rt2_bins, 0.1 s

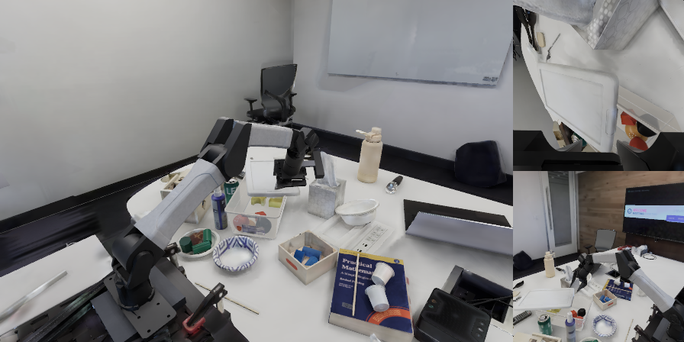R 568 107 186, 37 45 -81, -56 -59 -58, 54. Camera -105 -469 663, 63 63 -44, 69 -72 -4

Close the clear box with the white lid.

0 128 128 126 128 128 128 69
